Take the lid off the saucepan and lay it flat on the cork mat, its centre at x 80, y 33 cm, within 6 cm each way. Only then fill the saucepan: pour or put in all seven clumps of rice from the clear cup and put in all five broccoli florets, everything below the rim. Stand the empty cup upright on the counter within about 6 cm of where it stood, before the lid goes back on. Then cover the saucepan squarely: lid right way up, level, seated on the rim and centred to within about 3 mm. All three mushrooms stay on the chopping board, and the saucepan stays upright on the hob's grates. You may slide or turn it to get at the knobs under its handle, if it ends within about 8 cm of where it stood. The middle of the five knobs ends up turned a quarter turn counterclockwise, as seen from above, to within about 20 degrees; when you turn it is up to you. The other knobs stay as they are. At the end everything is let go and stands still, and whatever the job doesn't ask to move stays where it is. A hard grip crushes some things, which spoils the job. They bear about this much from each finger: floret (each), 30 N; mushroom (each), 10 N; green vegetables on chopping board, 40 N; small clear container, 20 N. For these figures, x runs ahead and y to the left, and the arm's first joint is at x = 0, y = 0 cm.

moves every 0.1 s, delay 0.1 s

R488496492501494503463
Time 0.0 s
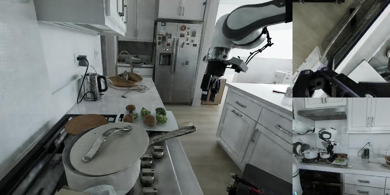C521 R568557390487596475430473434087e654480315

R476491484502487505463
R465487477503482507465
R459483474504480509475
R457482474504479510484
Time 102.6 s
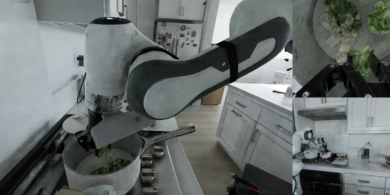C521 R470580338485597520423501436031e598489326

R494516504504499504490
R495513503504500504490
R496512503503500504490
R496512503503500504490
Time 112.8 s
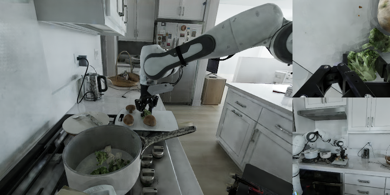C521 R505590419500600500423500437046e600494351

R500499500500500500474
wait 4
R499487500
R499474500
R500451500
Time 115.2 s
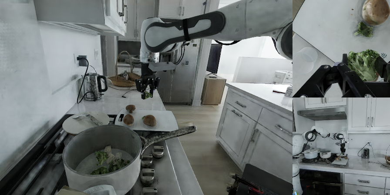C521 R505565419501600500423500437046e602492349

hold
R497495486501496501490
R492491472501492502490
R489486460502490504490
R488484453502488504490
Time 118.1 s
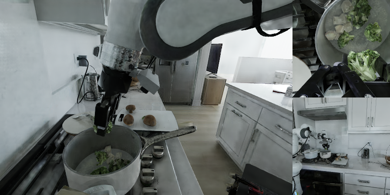C521 R472560332477597498495497400045e607485327

R481546491504496504490
R483545496504498503490
R487533499503499503490
R489528499503500503490
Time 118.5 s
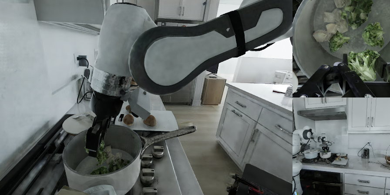C521 R468573330477597498498497400045e602487328

R490522499503500504490
R491520499503500504490
R493519499503500504490
R494517499503501503490
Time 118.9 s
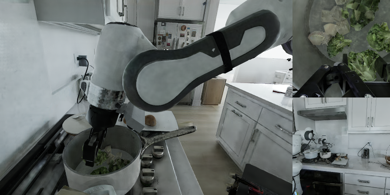C521 R466580330476597498499497400045e598489329

R495514500503501503490
R496509499503501503490
R496507499503501503490
R496507499503501504490
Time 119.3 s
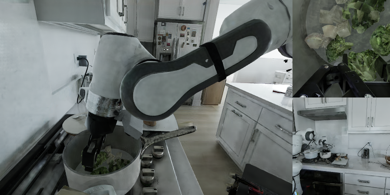C521 R465583330477597498500497400045e596490329

R495508500503501504490
R495510500503502504490
R496508500503502503490
R497505500503502503490
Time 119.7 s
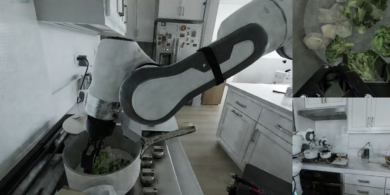C521 R464585330476597498500498400045e596491330

R498503499503501503516
R498502500503501503516
R499502500503502503516
R500502499502501502510
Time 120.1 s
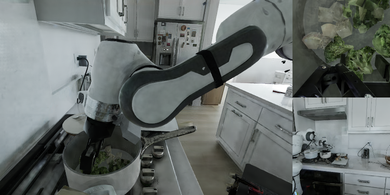C521 R463586330475597499499499400060e595491330

R501502499
hold
R502499500
R503499500
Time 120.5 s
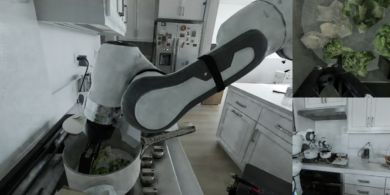C521 R463586330474597501499500400061e595491329

R503499500
R503499500
R503499500
R502499500
R502499501
hold
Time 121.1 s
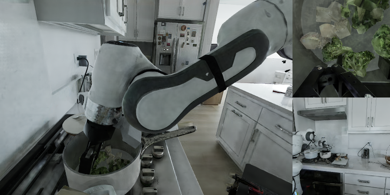C521 R464586329474597501499500400061e596491329

hold
hold
hold
hold
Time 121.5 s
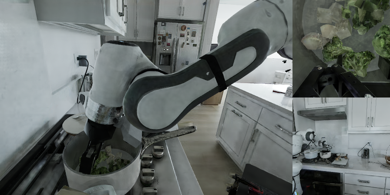C521 R464586330474597501499500400061e596491329

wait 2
R504476500500500494500
R509452499499500487500
R513430502499500481500
R512416503499500479500
R512430512498506483500
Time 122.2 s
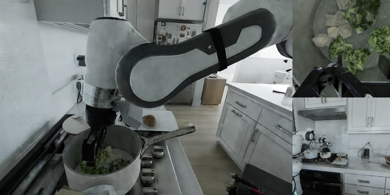C521 R470571331489599502497502400061e596490329

R510450519497512487500
R509478528497518492500
R509496535496522495500
R511505537496523497500
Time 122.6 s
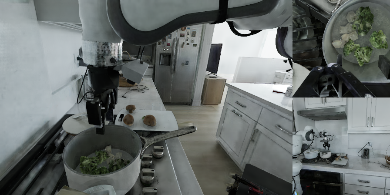C521 R475557340499600503482503402061e597490330

R514506537496524498500
R518506535496523499500
R521504534497523499500
R522502533497523500500
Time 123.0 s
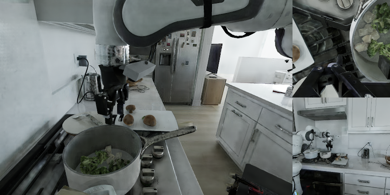C521 R480559355501600503459503409061e598490333

R522501533497524501500
R521502533497524502500
R520503534497523502500
R518504534497523503500
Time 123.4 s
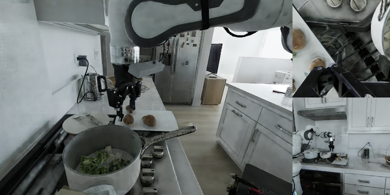C521 R487560368503600502438504421061e602488335

R517505534498523503500
R516507534498524503500
R515508534498524503500
R514510534498522503500
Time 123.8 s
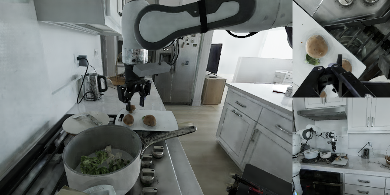C521 R494562381503600502421504439061e604487337

R513512534498520503500
R508509524497515503500
R507511524497509503500
R506513525498504503500
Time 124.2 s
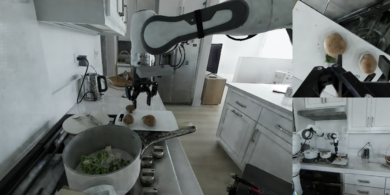C521 R500565392503600502412504453061e606487339

R506515528498502503500
R503513522498500503500
R500513519498498503500
R497513516498497503500
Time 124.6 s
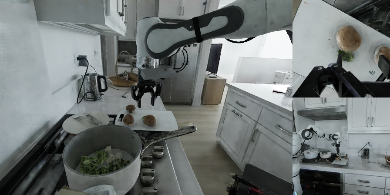C521 R504568401503600502410504456061e607487341

R495513514497497503500
R495513513497497503500
R494511511498497503500
R493509509498497503500
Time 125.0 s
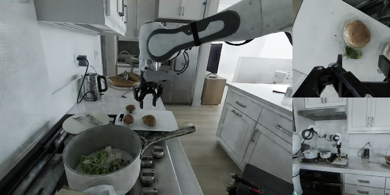C521 R506572405503600502410503456061e606487342

R492508508498497503500
R492507507498497503500
R492507508498497503500
R492507507498497503500
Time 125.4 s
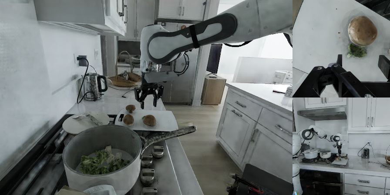C521 R507573407503600502410503456061e606488343

R491506505498497503500
R490505502498497503500
R489504501498498503500
R489503500498498503500
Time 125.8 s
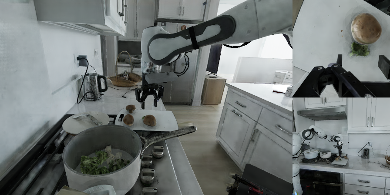C521 R507574409503600502410503456061e606488343

R489503500498498503500
R489503500498498503500
R491502500498498502500
R493501501
R494500501
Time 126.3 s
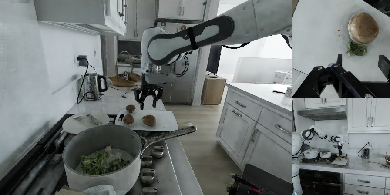C521 R506575409500600500411500455061e605488344

R495498500
R497498500
R499499499
hold
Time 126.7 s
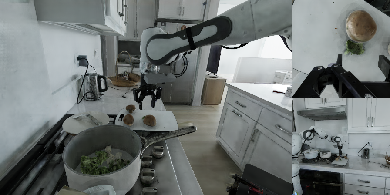C521 R504575409500600500411500454061e605489344

hold
R502500500
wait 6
R502514500
R502528501
R502538501
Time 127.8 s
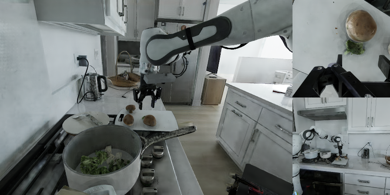C521 R505577409501600499411501454061e604489344

R501544502
R500538502
R500530502
R499517501
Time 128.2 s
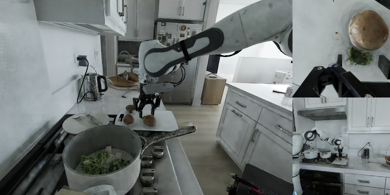C521 R505588409503600498411502454061e601491346

R499507501502499503500
R499502501502499503500
R500500501502499503500
R500500500502499503460
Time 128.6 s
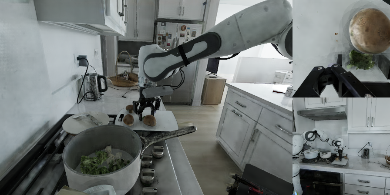C521 R505590409503600499411502454061e601492346

R500500500501499502460
R502500499501500502460
R502499499501500501465
R503499498500500501473
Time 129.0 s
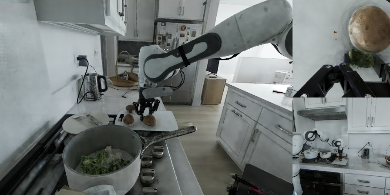C521 R504590410501600500411501454036e601491346

R503499498500500500478
R502499499500500500478
R500499500500500500478
hold
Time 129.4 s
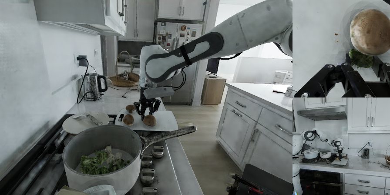C521 R505590409501600500411500454036e602491346

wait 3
R497492506
R495484512
R495460512
R497440509
R499431505
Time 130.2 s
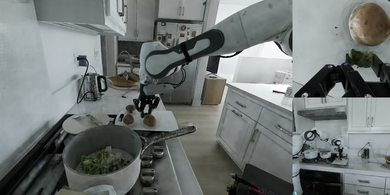C521 R503583412499600501411499454036e603490345

R501430501
R502452500
R503475500499500497490
R502494501498500497490
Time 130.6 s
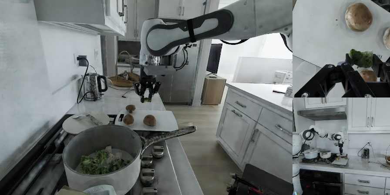C521 R503565412498600501411498454036e605489344

R502502501498500497490
R502503501498500497490
R502503501498500497490
R501502502
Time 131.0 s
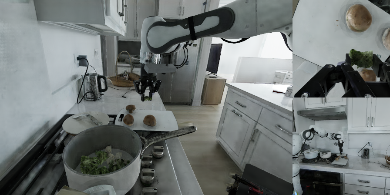C521 R504565411499600500411499454036e605489344

R499500503
R498499502
R498499501
hold
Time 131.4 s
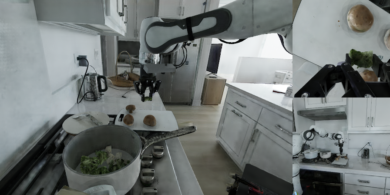C521 R504565412501600500411500454036e603490345

hold
hold
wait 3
R496495485501497500490
R492490472501495501490
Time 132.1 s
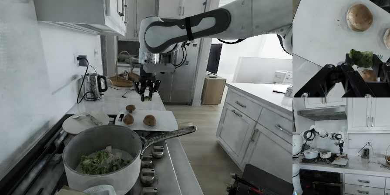C521 R503565412501600500411500454036e603490345

R488485460501492501490
R487482452502491501490
R489482450502491501490
R492484452502491501490
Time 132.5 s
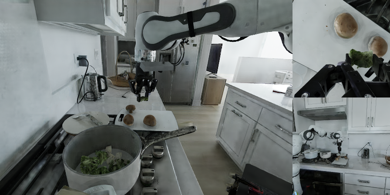C521 R497561400499600499416499446036e603489342

R494488453503491500490
R495490454503491500490
R495492454504491500490
R495494455504491500490
